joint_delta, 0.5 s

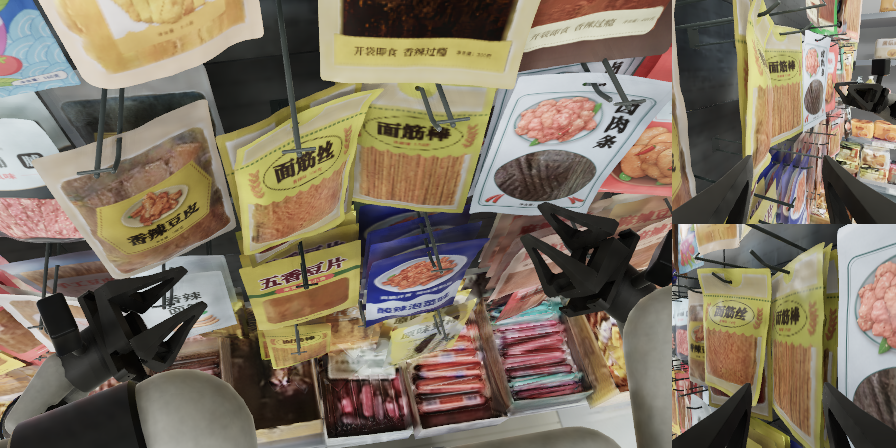R joints -8 99 -65 -127 30 -78 1, 279 -187 1135, 64 68 35, 73 -68 0, 44. L joints -35 95 -89 -113 73 -73 -58, 274 197 1126, 38 -90 22, -92 -39 1, 43. Camera 19 85 1689, 48 -9 -87, -18 -98 0

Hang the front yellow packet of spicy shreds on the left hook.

done
